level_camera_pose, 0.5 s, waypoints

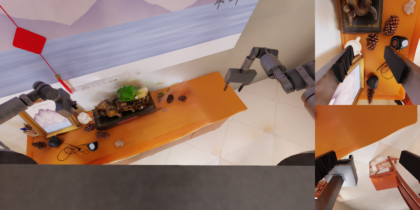R 536 865 638, -1 99 -13, 100 1 -7, 96. L -552 905 482, 14 99 5, 38 0 -93, 47. Base. Camera 1192, 0 86 51, 100 0 0
R634716410499599487600501493096 L362726371514599505538500407047 B500500500

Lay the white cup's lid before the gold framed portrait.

R634743409 L351751382479598500498500400047
